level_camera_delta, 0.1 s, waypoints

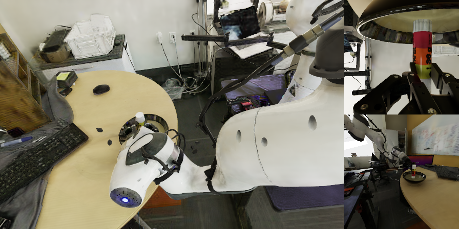R -172 519 486, -8 35 93, -100 0 -8, 28. Camera 634, -8 70 71, 99 11 0

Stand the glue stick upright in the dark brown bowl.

R491523500500499500472
